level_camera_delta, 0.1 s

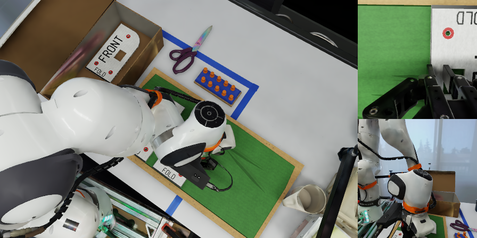R -3 1013 150, -11 98 -17, -81 1 59, 19. Camera 1051, -5 96 28, 100 5 0

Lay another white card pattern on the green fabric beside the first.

R498498503502500500481
